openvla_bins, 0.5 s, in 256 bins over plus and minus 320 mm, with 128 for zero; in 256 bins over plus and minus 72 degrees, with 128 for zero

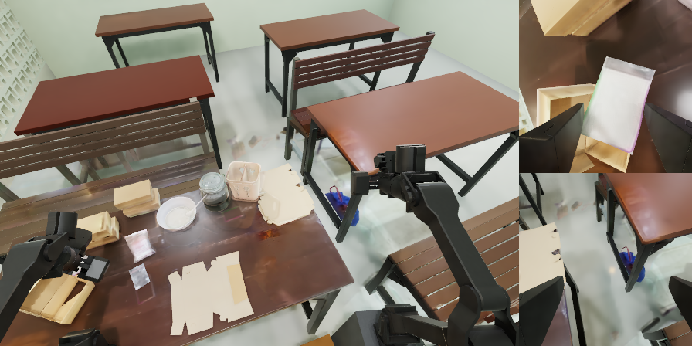R 338 16 749, -2 -14 99, 100 -4 1, 86. L -533 266 731, -38 40 83, 90 36 24, 48. Camera 854, -3 -67 -75

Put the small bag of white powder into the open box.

128 128 128 128 128 128 255 123 138 118 121 127 128 134
